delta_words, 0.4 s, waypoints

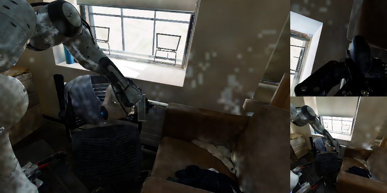R 65 527 878, 67 25 70, 10 90 -42, 22. Camera 807, 3 47 88, 100 -7 0

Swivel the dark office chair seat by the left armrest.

R left 18 up 14 near 33 tipnear 5 cw 2 tipright 2 close 22
